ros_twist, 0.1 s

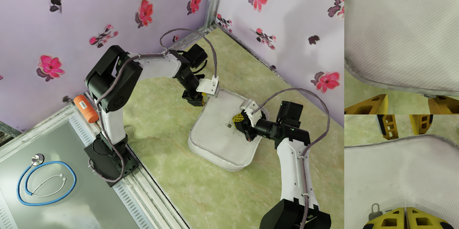R 404 105 101, -17 81 -56, 98 21 1, 0. L 382 250 75, 32 -47 -82, -85 -52 -3, 36. Camera 30 2 837, 25 32 -91, 78 -62 0

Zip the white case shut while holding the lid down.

right_twist: {linear: {x: 0.000, y: 0.000, z: 0.000}, angular: {x: 0.00, y: 0.00, z: 0.00}}
right_gripper: {position: 0.000}
left_twist: {linear: {x: 0.041, y: 0.016, z: 0.000}, angular: {x: 0.03, y: 0.01, z: 0.00}}
left_gripper: {position: 0.036}
